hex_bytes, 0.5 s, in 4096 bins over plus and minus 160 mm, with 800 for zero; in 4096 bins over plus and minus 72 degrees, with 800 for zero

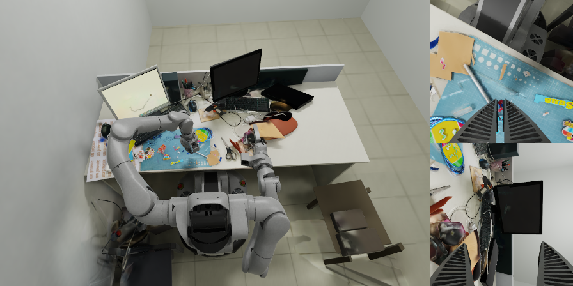R 191 1023 636, -6 33 94, -3 -94 33, 119. L -162 1256 664, 1 100 1, -86 1 -50, 9. Camera 1308, -1 87 50, 100 2 0

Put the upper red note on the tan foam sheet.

800800800800800800020BAD4CC8828017FA7D6F0C
